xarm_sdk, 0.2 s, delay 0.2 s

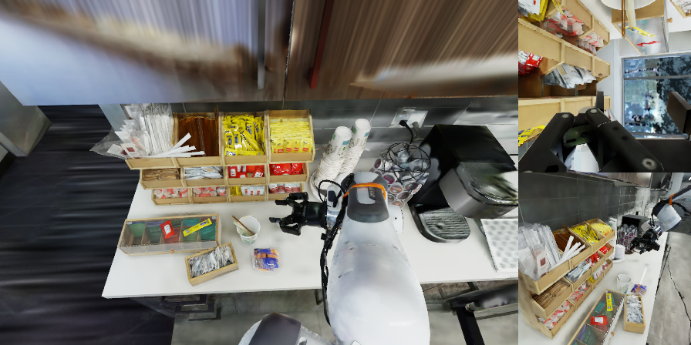R 532 -56 264, 28 88 -39, -95 31 1, 63. Camera 160 -2 943, 61 0 -79, 1 -100 1
arm.set_servo_cartesian([531.9, -56.2, 263.5, 178.0, 67.0, -110.1])
arm.set_gripper_position(608)

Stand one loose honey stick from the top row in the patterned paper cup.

arm.set_servo_cartesian([527.1, -67.2, 288.2, 179.7, 58.8, -109.7])
arm.set_gripper_position(850)
